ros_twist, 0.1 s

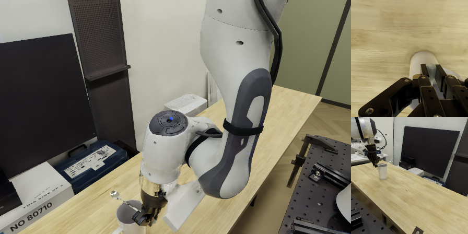R 455 266 145, 19 0 -98, 1 100 0, 13. Camera 174 546 707, 50 -69 -52, -81 -58 0

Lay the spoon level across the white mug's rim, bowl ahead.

twist: {linear: {x: 0.000, y: 0.000, z: 0.000}, angular: {x: 0.00, y: 0.00, z: 0.00}}
gripper: {position: 0.000}
